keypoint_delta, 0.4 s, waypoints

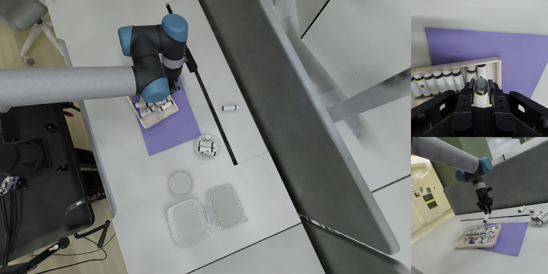R -150 755 341, -22 95 -23, 40 -12 -91, 20. Camera 887, 0 99 17, 100 0 0

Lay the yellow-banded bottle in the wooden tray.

R439538611468481475456490512
